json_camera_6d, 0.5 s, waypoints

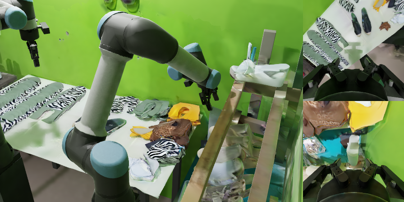R 292 14 1471, 40 85 34, 48 -51 72, 84. L -516 -176 1389, 0 86 52, 44 46 -77, 85. Camera 937, 0 -86 -52
{"right": {"position": [0.292, 0.014, 1.471], "rotation": [-0.783, 0.125, 0.610, 0.476, -0.510, 0.716], "gripper": 0.084}, "left": {"position": [-0.516, -0.176, 1.389], "rotation": [0.898, -0.228, 0.376, 0.440, 0.465, -0.768], "gripper": 0.085}}

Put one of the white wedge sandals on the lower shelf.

{"right": {"position": [0.319, 0.076, 1.494], "rotation": [-0.782, 0.123, 0.611, 0.478, -0.509, 0.715], "gripper": 0.085}, "left": {"position": [-0.516, -0.176, 1.389], "rotation": [0.898, -0.228, 0.376, 0.440, 0.464, -0.768], "gripper": 0.085}}
